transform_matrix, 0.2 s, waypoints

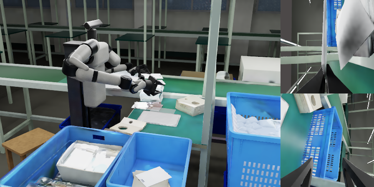R 488 -121 267, 57 75 -34, 33 18 93, 43. L 226 430 173, 89 -44 -9, -8 3 -100, 1. Camera 934 -1643 812, -33 88 -34, 94 35 0
right matrix: -0.754 0.326 0.571 0.488 0.642 0.179 0.746 -0.121 0.141 0.928 -0.344 0.267; gripper: 0.043
left matrix: -0.441 -0.084 0.894 0.226 -0.897 0.027 -0.440 0.430 0.013 -0.996 -0.088 0.173; gripper: 0.001

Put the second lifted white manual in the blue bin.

right matrix: -0.767 0.339 0.545 0.488 0.617 0.154 0.772 -0.115 0.178 0.928 -0.328 0.268; gripper: 0.045
left matrix: -0.559 -0.135 0.818 0.264 -0.829 0.080 -0.554 0.410 0.010 -0.988 -0.156 0.216; gripper: 0.000
